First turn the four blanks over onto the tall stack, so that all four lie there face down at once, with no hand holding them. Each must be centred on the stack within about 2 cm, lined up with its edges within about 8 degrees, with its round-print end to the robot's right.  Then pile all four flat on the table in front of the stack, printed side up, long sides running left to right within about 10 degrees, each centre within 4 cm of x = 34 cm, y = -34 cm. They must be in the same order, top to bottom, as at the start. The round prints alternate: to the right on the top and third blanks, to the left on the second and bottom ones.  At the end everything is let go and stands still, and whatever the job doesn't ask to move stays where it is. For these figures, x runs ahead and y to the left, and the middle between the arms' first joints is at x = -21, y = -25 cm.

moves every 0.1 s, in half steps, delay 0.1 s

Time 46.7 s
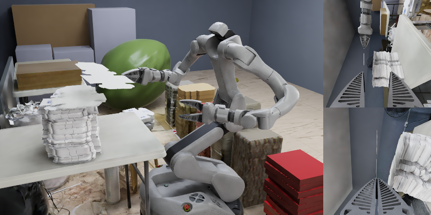C520 R451620708424476440464593509001e550648833 L523648643409499541499600500069e663627648

R582552609528524544499e600468553
R577578609537530545499
R573584608540532547499
R560586597546532544499
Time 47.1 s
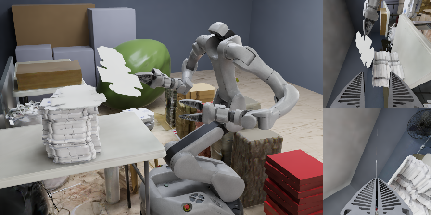C520 R466629726424464446440572535001e565643841 L523648643409499541499600500069e663627648

R551584587548534543499
R537576562550534538499e606520466
R527572544550534531499e611524451
R520574522556534522499
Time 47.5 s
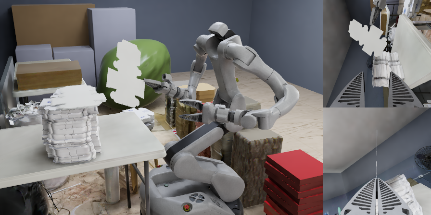C520 R474640738425458449435532569001e581644837 L523648643409499541499600500069e663627648

R514564509557534519499
R512554502561530514499
R511548498563528508499
R514546492564524504499
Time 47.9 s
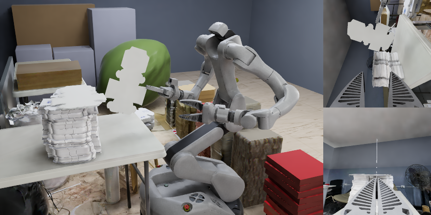C520 R477650738420470449450489586001e598642832 L523648643409499541499600500069e663627648

R514546490567520503499
R510546489569516504499
R508548490569512504499e549464494
R502554488567510510499e535482485
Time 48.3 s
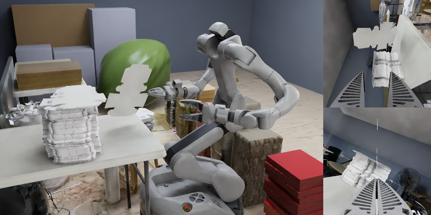C520 R479659734415491448460446574001e608636832 L523648643409499541499600500069e663627648

R500558489564510513499
R490568479565510520499
R478572473567510527499
R463584467567512531499
